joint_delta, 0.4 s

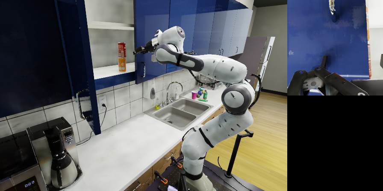R joints 10 -40 -11 -118 -7 147 -3, 505 -49 788, 93 1 -37, -1 100 1, 88. Camera -258 683 888, 65 -67 -37, -72 -70 0

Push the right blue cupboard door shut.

R528557492553513524486500
